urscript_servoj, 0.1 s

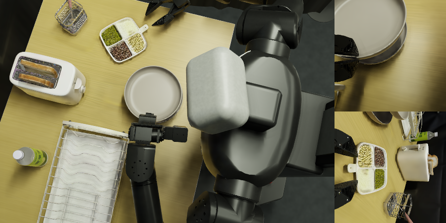R joints 17 -43 -5 -68 -31 -24 58, 375 -397 64, 66 65 -37, 70 -71 1, 47. L joints -26 39 -58 -124 -51 -14 -81, 270 -1 99, 6 -30 -95, -14 94 -30, 6. Camera 157 181 1353, 5 -18 -98, -97 -25 0
servoj([0.2933, -0.7467, -0.0821, -1.1790, -0.5465, -0.4157, 1.0073]) # right
rq_move(126) # right
servoj([-0.4551, 0.6764, -1.0199, -2.1597, -0.8884, -0.2452, -1.4196]) # left
rq_move(238) # left

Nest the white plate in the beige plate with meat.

rq_move(124) # right
servoj([-0.4539, 0.6647, -1.0346, -2.1400, -0.9046, -0.2538, -1.4057]) # left
rq_move(255) # left
